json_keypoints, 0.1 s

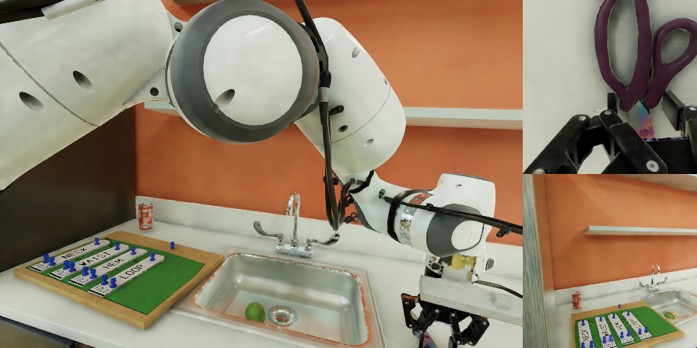R 452 -586 131, 0 0 -100, 9 100 0, 45. Camera -78 -368 532, 95 28 -16, 29 -96 5
{"arm": {"points": [452.0, -585.4, 250.8, 449.3, -618.2, 130.9, 455.0, -553.3, 130.7]}}

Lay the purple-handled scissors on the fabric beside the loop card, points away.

{"arm": {"points": [450.1, -568.8, 316.3, 448.7, -580.8, 196.3, 451.0, -555.3, 196.4]}}
